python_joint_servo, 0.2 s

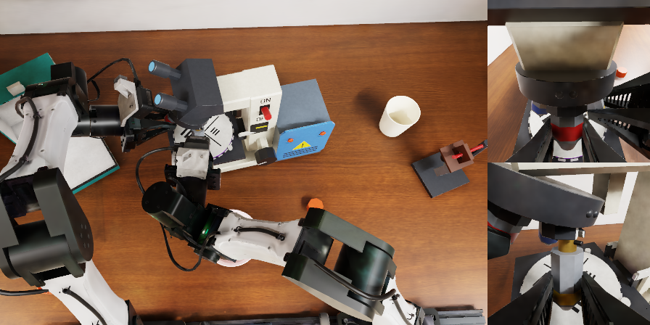R joints 63 122 71 25 67 26, 361 113 155, 98 -10 -17, -11 -99 -4, 24. L joints 12 114 87 -64 68 90, 393 167 190, 17 -92 -36, -98 -18 0, 25. Camera 24 44 888, 37 -3 -93, -4 -100 1
right.servo_j([1.095, 2.138, 1.237, 0.445, 1.165, 0.452])
right.gripper.move(0.024)
left.servo_j([0.201, 1.982, 1.514, -1.111, 1.187, 1.578])
left.gripper.move(0.025)

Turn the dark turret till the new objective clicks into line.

right.servo_j([1.090, 2.129, 1.271, 0.427, 1.168, 0.455])
right.gripper.move(0.014)
left.gripper.move(0.014)
